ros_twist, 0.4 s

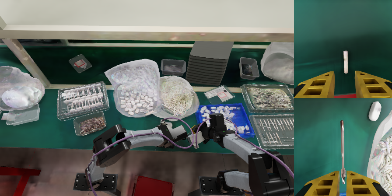R 267 -196 48, 40 49 -77, 65 44 62, 4. L 210 -29 39, 32 -2 -95, -11 -99 -1, 20. Camera -115 44 965, 54 2 -84, 3 -100 -1

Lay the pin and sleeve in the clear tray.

right_twist: {linear: {x: 0.001, y: 0.000, z: 0.001}, angular: {x: 0.00, y: -0.03, z: 0.02}}
right_gripper: {position: 0.000}
left_twist: {linear: {x: 0.000, y: 0.000, z: 0.000}, angular: {x: 0.00, y: 0.00, z: 0.00}}
left_gripper: {position: 0.019}
